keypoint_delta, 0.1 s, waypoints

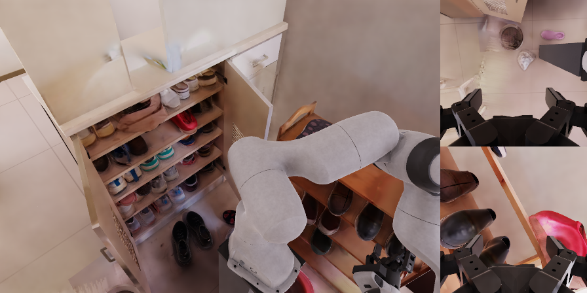R 551 882 365, 51 4 86, 45 -86 -23, 85. L -582 548 184, 0 100 1, 66 1 -75, 85. Camera 862, 0 75 67, 100 0 0

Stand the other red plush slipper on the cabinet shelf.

R530475452518501490471489515
